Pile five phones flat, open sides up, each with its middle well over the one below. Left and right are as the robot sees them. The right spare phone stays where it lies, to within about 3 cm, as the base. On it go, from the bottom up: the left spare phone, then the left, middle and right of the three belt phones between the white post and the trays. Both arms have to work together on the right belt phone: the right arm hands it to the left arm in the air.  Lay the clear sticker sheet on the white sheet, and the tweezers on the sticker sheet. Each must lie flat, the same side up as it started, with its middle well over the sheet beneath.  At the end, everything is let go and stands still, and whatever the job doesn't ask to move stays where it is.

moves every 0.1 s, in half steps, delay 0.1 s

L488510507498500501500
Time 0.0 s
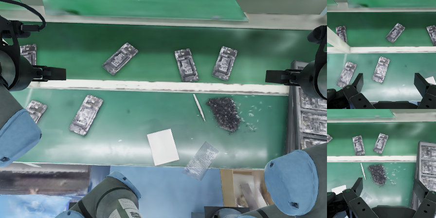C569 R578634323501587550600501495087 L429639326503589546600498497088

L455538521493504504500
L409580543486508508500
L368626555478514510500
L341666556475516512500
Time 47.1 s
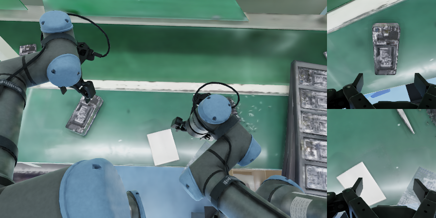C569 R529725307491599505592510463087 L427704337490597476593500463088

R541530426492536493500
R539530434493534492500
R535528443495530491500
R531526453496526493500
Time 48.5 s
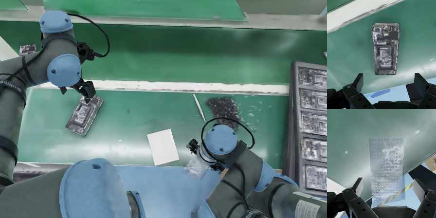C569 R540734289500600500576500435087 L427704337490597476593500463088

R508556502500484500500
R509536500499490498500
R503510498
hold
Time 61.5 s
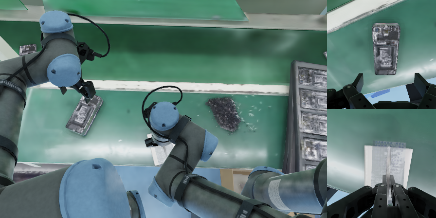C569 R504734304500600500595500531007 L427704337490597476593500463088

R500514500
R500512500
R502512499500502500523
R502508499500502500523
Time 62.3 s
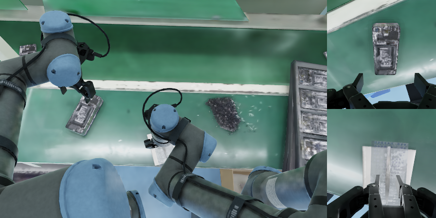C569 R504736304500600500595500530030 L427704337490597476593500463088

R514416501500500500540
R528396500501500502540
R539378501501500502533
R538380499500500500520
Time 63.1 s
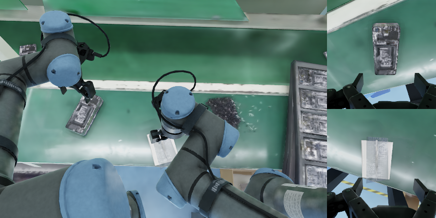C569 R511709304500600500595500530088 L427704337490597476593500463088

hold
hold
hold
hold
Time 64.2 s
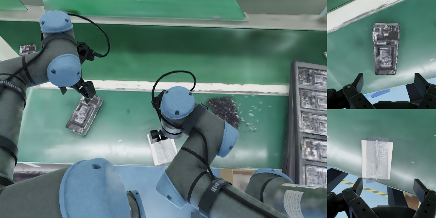C569 R511709304500600500595500530088 L427704337490597476593500463088

done
